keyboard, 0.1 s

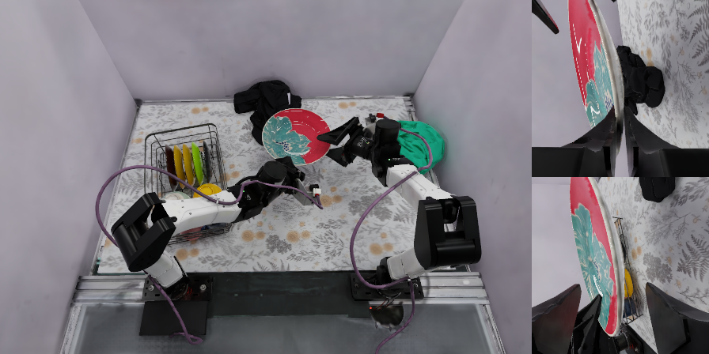R 158 761 563, -67 34 66, 35 93 -12, 67. L 47 771 510, 58 37 72, -13 92 -37, 6. Camera 960, -2 86 51, 100 3 0

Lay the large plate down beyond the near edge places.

R> x1 L> x6
